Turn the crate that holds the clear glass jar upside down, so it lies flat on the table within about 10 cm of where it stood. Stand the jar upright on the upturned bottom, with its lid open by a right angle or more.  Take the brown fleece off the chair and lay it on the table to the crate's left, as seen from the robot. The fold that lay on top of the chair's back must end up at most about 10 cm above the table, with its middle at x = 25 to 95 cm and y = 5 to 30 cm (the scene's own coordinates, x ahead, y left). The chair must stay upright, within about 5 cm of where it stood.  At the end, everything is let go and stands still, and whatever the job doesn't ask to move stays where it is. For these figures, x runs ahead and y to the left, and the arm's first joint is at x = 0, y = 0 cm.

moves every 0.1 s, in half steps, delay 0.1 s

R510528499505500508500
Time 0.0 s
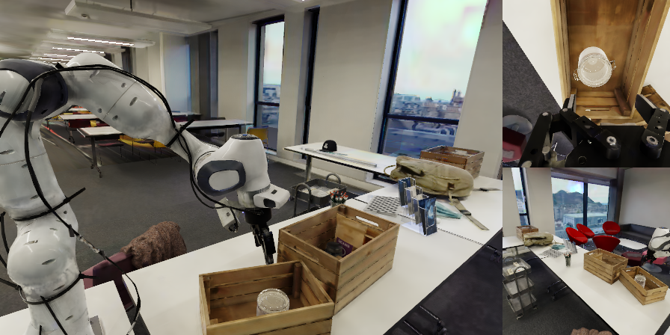C515 R514614428519598506473499596088e397503396

R520556496508500517500
R530578495510498523500
R534572495508498521500
R536566499508496521500
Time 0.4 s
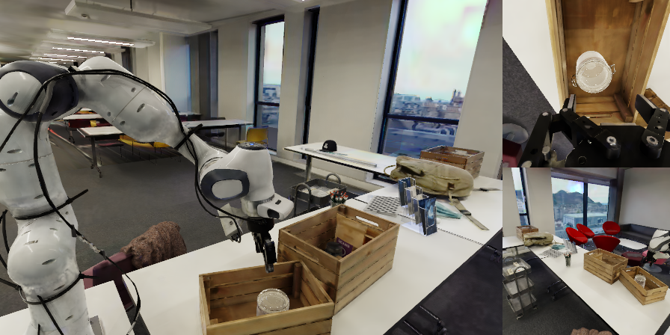C515 R515622427512599510474493596088e403504399

R532556501508496519500
R528544504508496519500
R526536502505496516500
R522528500505496514500
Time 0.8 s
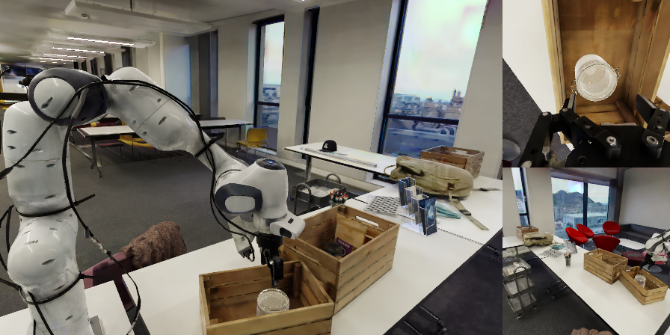C515 R518631427504599513474488596088e413507403

R518522498505498512500
R516518499505498512500
R514514499505498512500
R514514499505498510500
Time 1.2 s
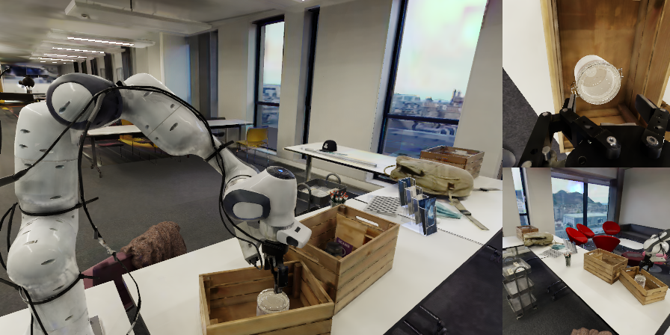C515 R520635427500599514475486596088e418509405

R512514499505498510500
R510510499505498508500
R508504499505496508500
R506498501504496506500
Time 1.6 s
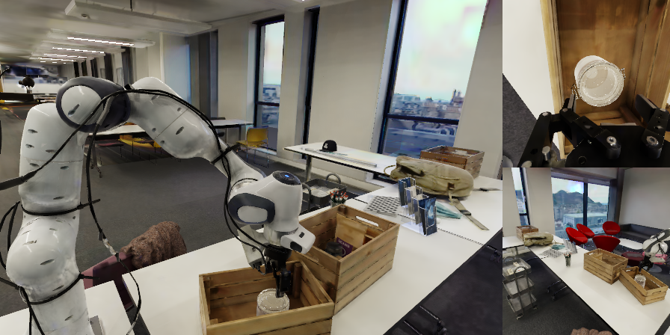C515 R521637426497599515475485596088e421510406

R506496501504498504500
R504494502
R502494502
R502496500
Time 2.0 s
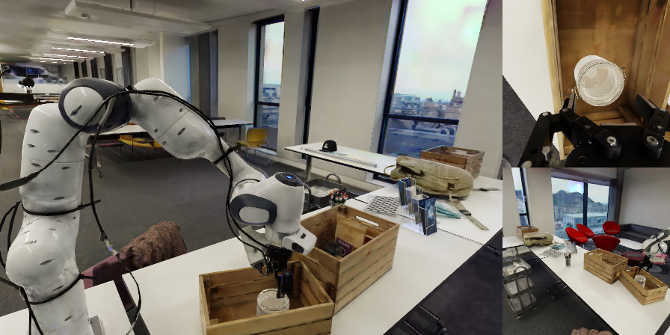C515 R521637426496599516475484595088e422511406

hold
hold
hold
hold
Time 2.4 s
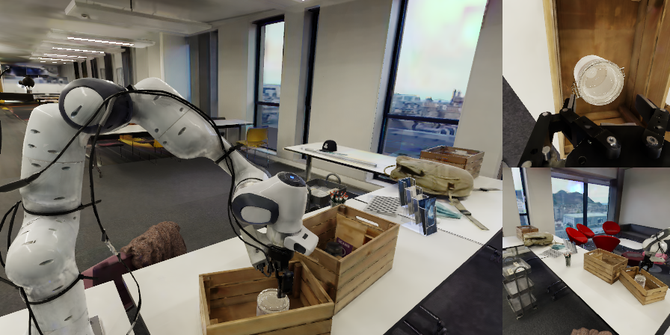C515 R522637426495599517474483595088e422511406

hold
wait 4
R500526502
R500552504
R500578504
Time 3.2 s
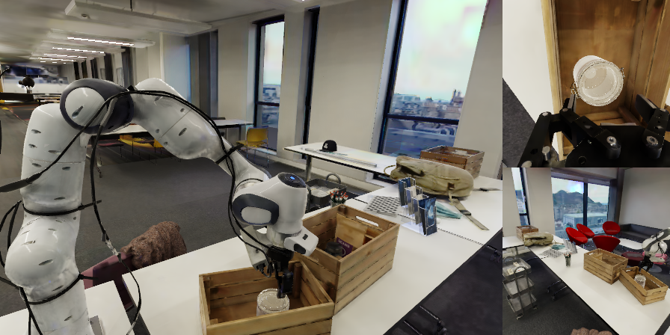C515 R521638427494598517475482595088e424512407

R504594502
R506578499
R506556497
R506530497
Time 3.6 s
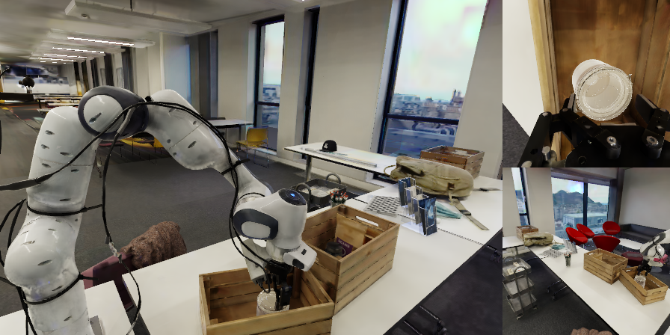C515 R520650428493598517475482595088e429515409

R508514499499500494500
R506508503499500494500
R507508507499500494500
R503508516506500496500
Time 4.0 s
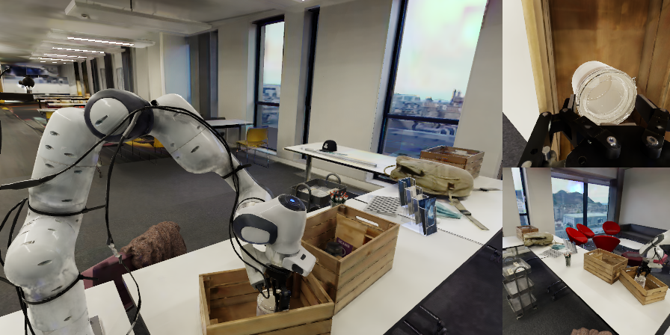C515 R520651428492598517475481595088e430516410

R502508522512500497500
R499508530522500500500
R495508539530500503500
R491504539539498509500
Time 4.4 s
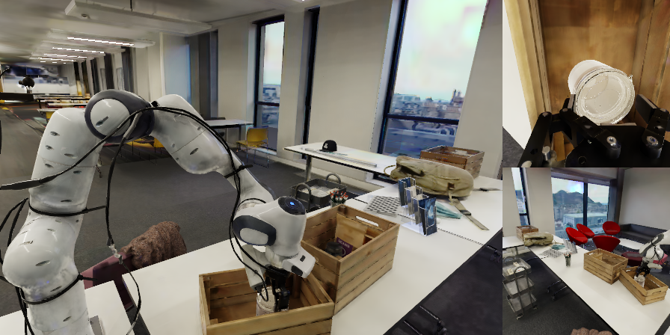C515 R520652432493596527476472593088e431516408

R489498539545498512500
R491494537547498514500
R493490537549498514500
R491488541549498514500
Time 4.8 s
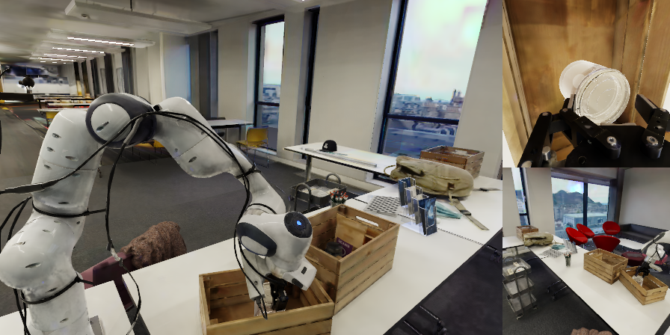C515 R518651438487586549478449583088e435518405

R492488545551498514500
R491494541539498511500
R493500533525498508500
R494504529514498505500
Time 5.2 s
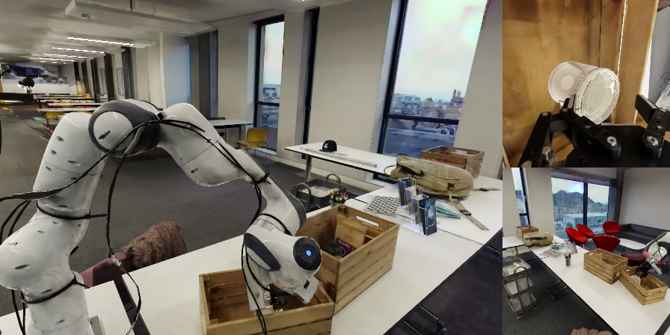C515 R517648443482572567481431570088e439520402

R492504529508498503500
R492500523
R491496515
R493492507500496502500
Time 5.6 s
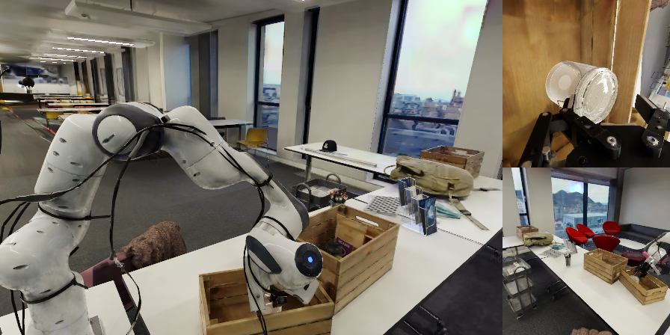C515 R517648446481570569481428567088e440521401

R492488505
R492484505
R490482505500494502500
R488476505498490502500
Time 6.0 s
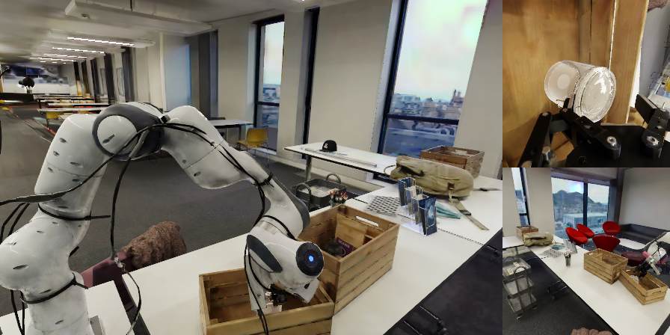C515 R517647446481569570481428567088e440521401

R487470507498486502500
R487466509498484502500
R487464511498482504500
R483460515498480504500
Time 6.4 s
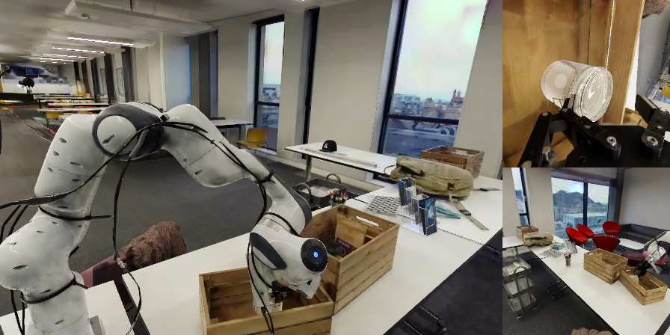C515 R517644447477569569476428565088e440521401

R480456520498476504500
R476456526496476504500
R474456530496474502500
R471456533494476503500
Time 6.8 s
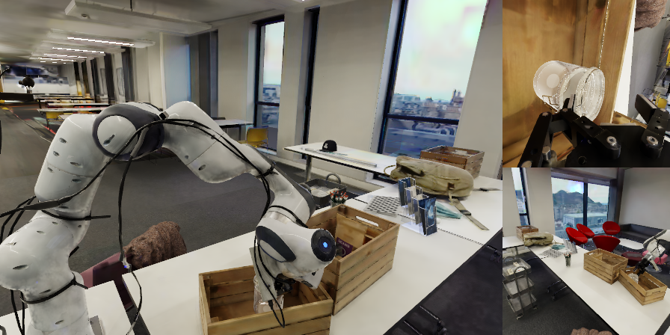C515 R517639449470569566469427561088e440521402

R469456535494476504500
R470466529494484504500
R474476522494490504500
R477488514494496504500
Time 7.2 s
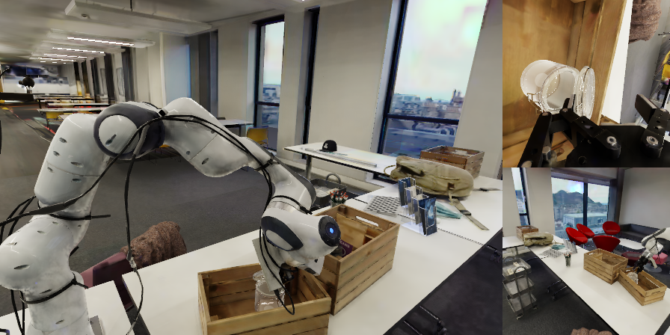C515 R515634452465569564463427558088e439521402

R479492508494498504500
R478494506494498504500
R478494506494498504500
R480494506494498504500
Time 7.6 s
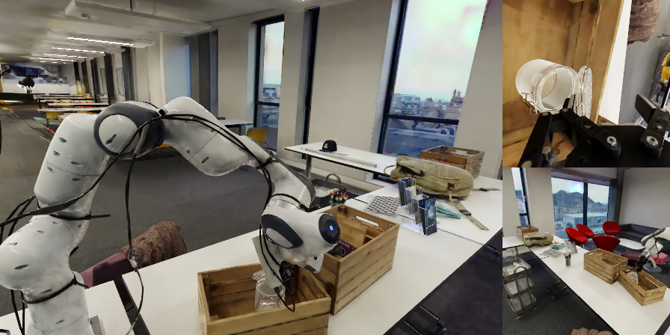C515 R515634453464569563463427558088e439521403

R484496503
R488498501
R490500499
R492500497
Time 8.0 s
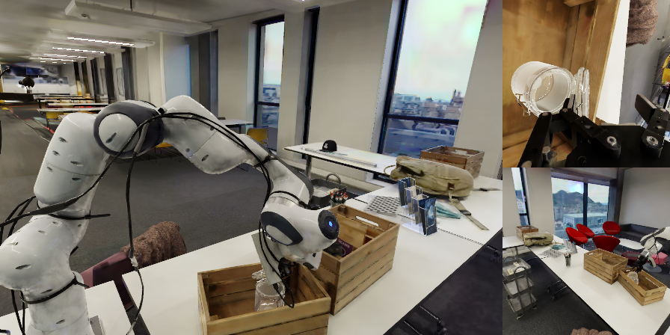C515 R513633454462569562464428559088e438520403

R494502495
R497502494
R501502494
R503502494
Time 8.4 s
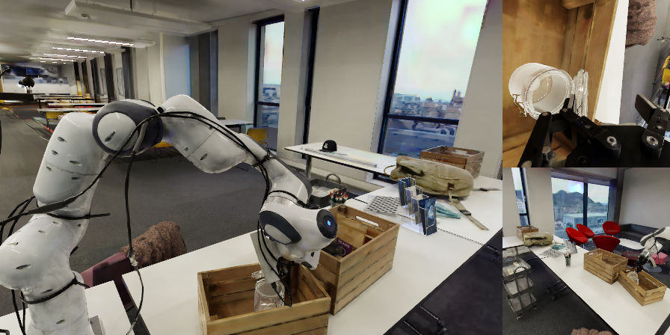C515 R512633454462569562464428559088e438520403

R503502494
R503502494
R506502496
R504502498
R504502498
R504502500
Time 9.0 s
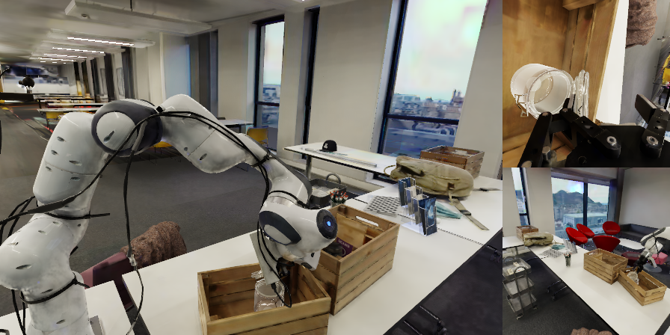C515 R512633453462569561465428559088e438520403

R504502500
R504502500
R504502500
R504502500
R512508495500502500482
R517514489502502500482
R523518486502504500467
R525520488502504500477
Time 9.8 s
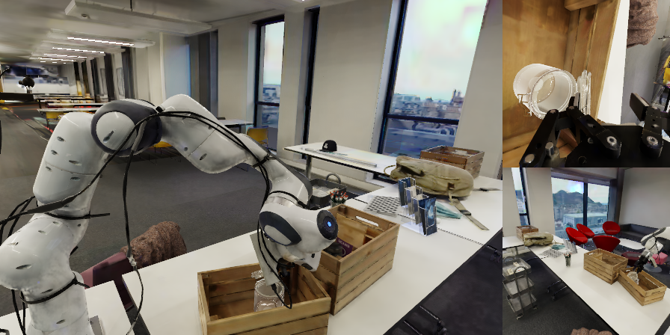C515 R513634451463570561465428560067e438520403

R528520494504502500485
R528520498506502501477
R528520500506502501483
R528520498506502501485
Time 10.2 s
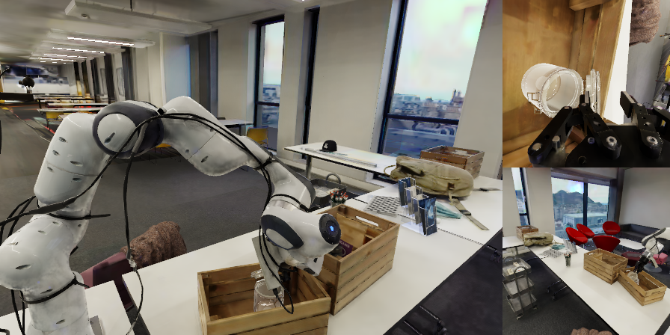C515 R515635449464570562466428561040e439521403

R526518498506502501495
R522512502506502499500
R518508504508500499500
R516506505508500499465
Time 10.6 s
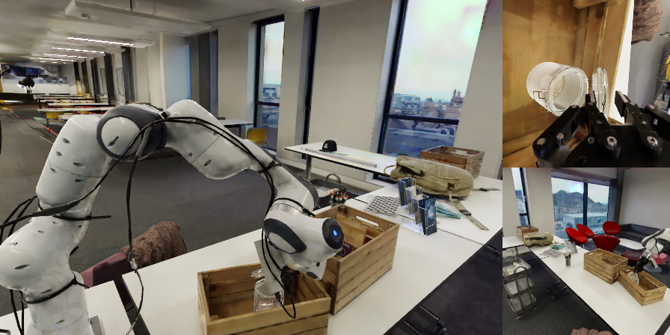C515 R516637448464570562467428561035e441522402

R516506505508500499465
R514506505506502499467
R514506505506502501477
R513504507506500501485
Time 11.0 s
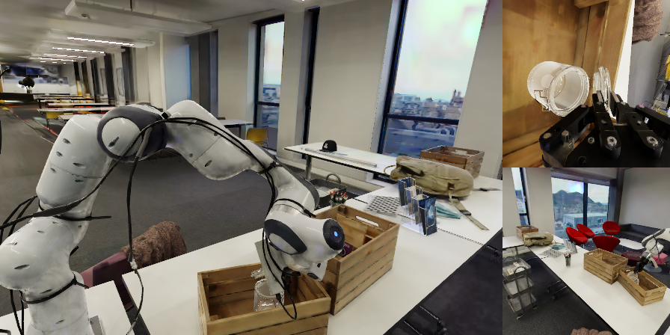C515 R517637448464569562467428561015e441523402

R511504507506500499484
R509504507504500500484
R507502507
R505502508
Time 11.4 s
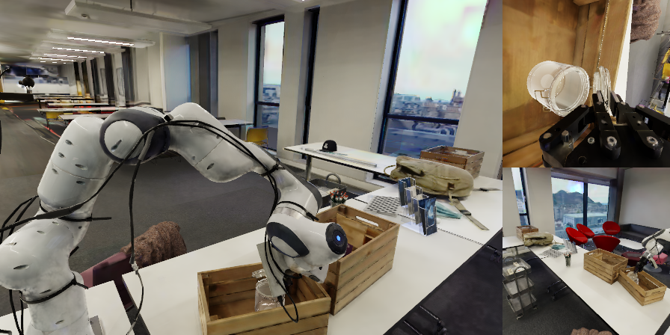C515 R518637448464568564467427560015e443524402

R503502508
R501502506
R501502506
R501502506
R501502506
R501502506
R501502506
R501502506
R501502506
R501502506
R500496504494502497490
R500490500487502491490
R500484498479504488490
R497480494473504484490
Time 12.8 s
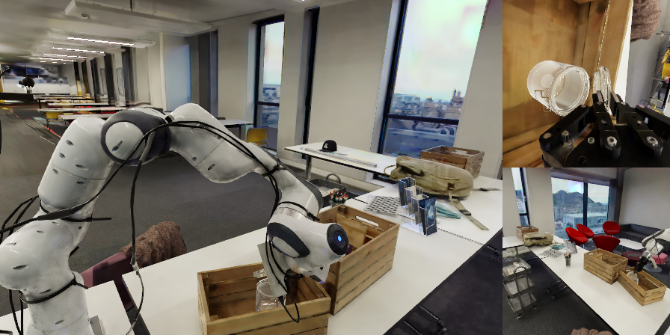C515 R519637449465569563466428560015e442523402

R491476491464506483490
R485472485460508481490
R478470482458508481490
R476470476458510479490
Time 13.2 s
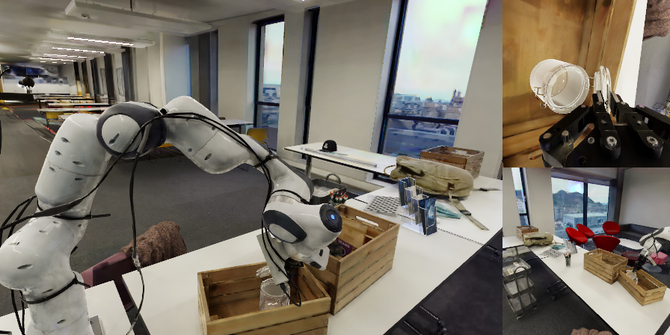C515 R521636450471580553461439569015e438520405

R474472476458510479490
R472472474458510481490
R472474476458510481490
R472476478458510481490
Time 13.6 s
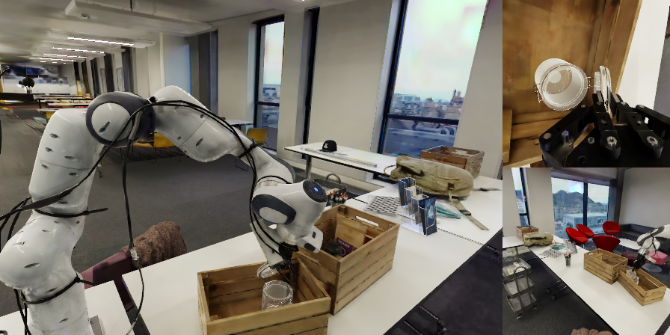C515 R520634451479590539458456580015e431515407

R472480480460510479490
R472482482460510479490
R473484484460510479490
R475486484460510479490
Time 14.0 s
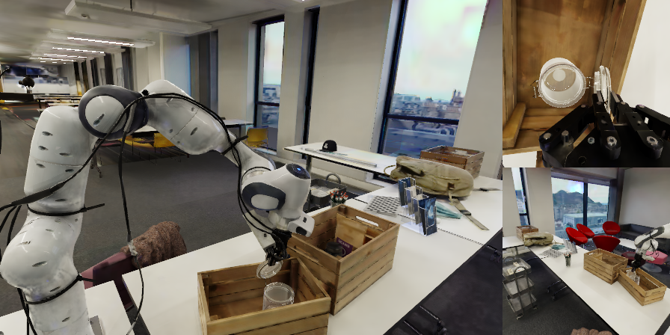C515 R519633452487597522457474587015e425513410

R477490486462512479490
R477492486462512479490
R479494486462510481490
R481496486464510481490
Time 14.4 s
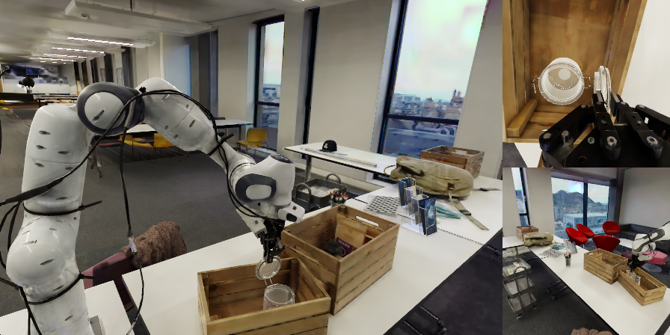C515 R517633455496600505458494591015e422512412

R483496487466508481490
R483498487466508481490
R485500487468508483490
R487500489470508482490
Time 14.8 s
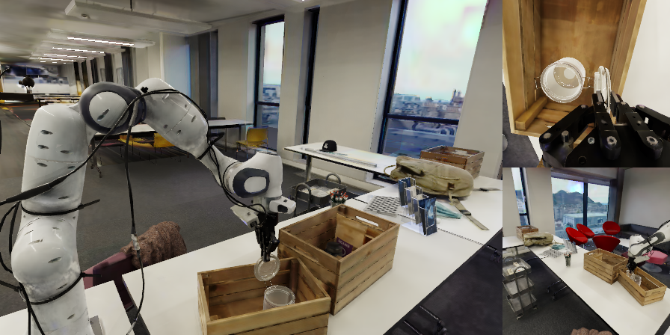C515 R516634457503599489460511591015e421512415

R491502491473508484490
R493502489473506486490
R493502487473506488490
R495504486473506490490
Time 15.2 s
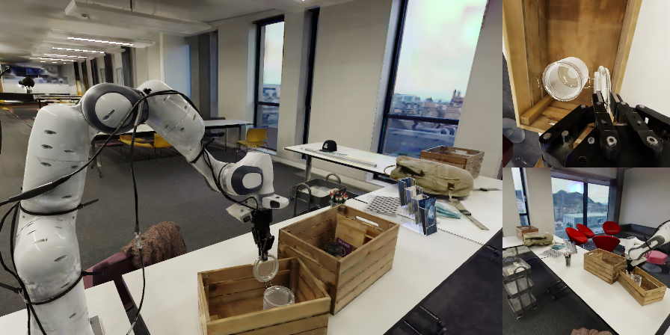C515 R515635459509597479463523590015e420512418

R497506486475508492490
R499508484477508492490
R498510482479506494490
R498512480481506494490
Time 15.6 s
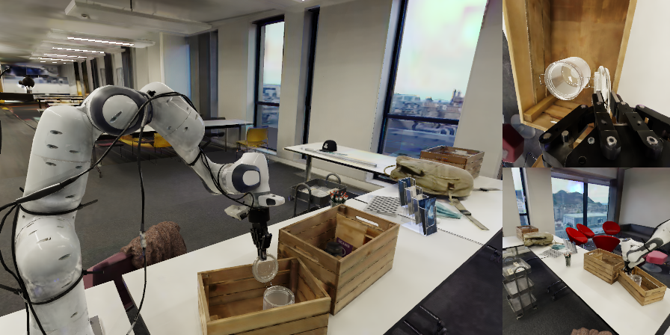C515 R514636460512595471465531588015e421514420

R500510478486506495490
R500510476488506495490
R500508474490504497524
R500508474490504497524
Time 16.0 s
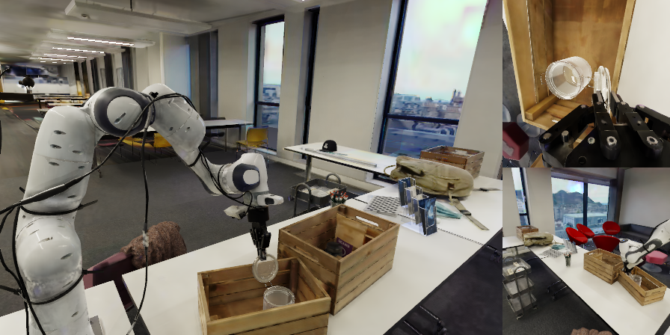C515 R514636461512594469466534588015e422514422

R500508474492504497524
R500502478492504497516
R499494486494502497507
R495488492
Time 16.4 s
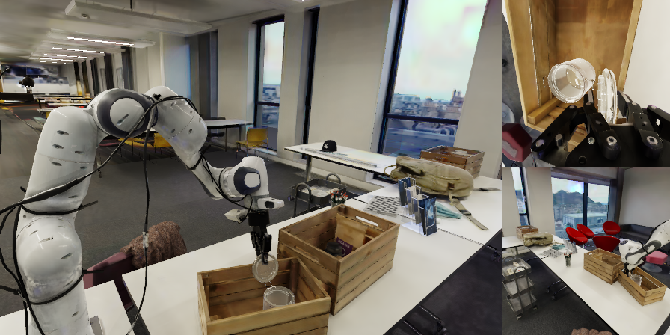C515 R515639458512593465467537587039e423515423

R494488497
R494488499
R496490498
R496492496
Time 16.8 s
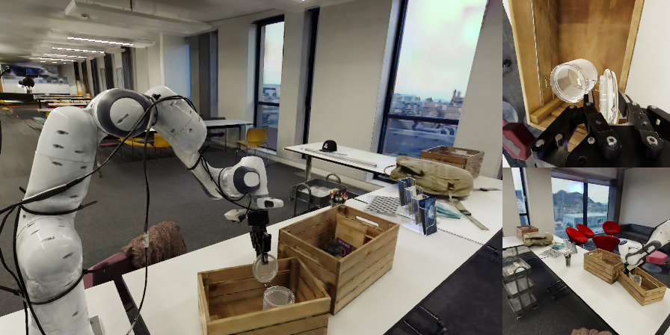C515 R515638458513592464468538587039e422515423

R496494496
R496498496
R496502498
R496504498
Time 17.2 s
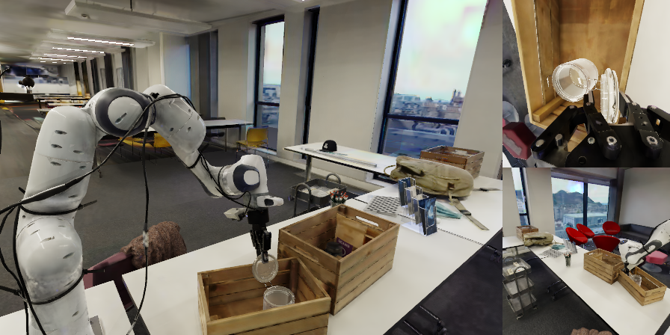C515 R515637458513592464468538587039e422515422

R496504498
hold
hold
hold
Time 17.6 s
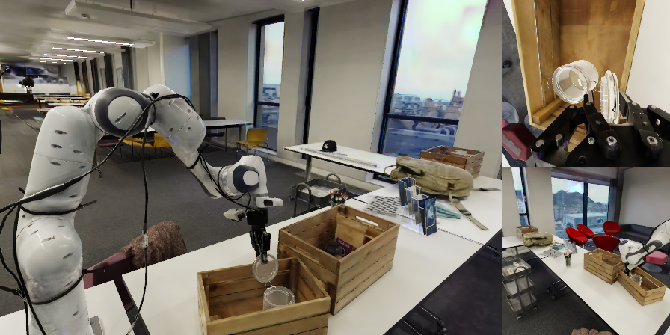C515 R514637457513592464468538587039e421514422

hold
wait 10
R497456512506500501500
R494412523510500503500
R497414508516516505500
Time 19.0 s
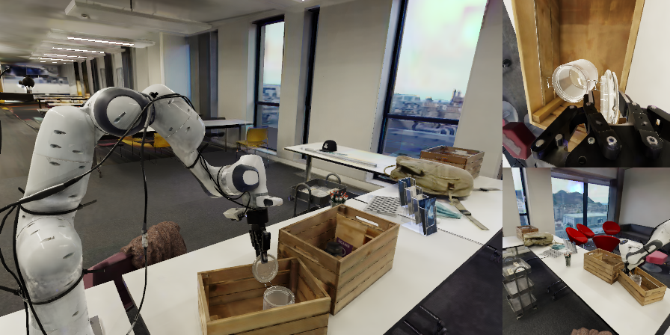C515 R514635459514593466467537587039e420513421

R499430488523530506500
R505460465525542508500
R508486451525546508500
R507500445525550508500
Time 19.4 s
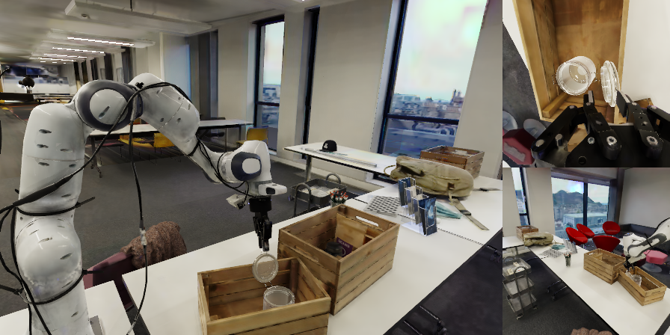C515 R516625456509597476481525595039e417510416

R508506449527550506500
R510506455528552504500
R510504457530552503500
R507506459530554503500
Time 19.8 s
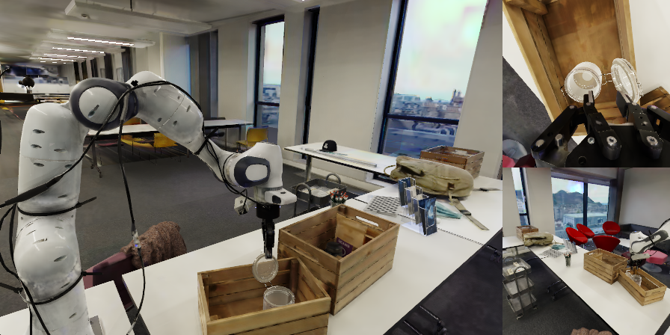C515 R518626447502599487503513599039e417510412

R505508461530554501500
R502522456520556500500
R498532448512558501500
R491548447508558501500
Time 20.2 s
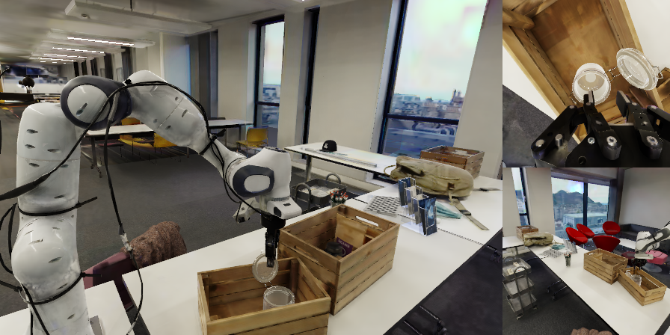C515 R519629439500600498528502596039e417509409

R487558447506560501500
R488560449504558500500
R490556455502552500500
R495550464502546502500
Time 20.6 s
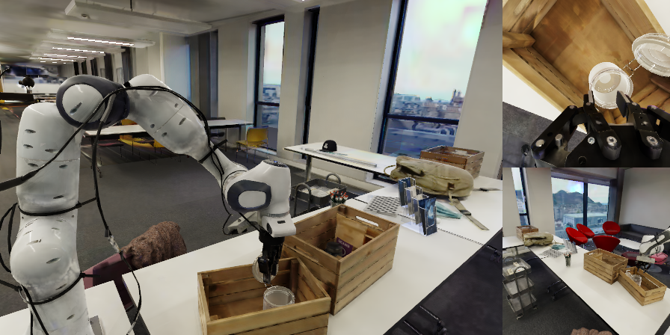C515 R517636430500600499551501586039e418509408

R498536480502532502500
R503532484502528502500
R505528486502526500500
R505528486502524500500
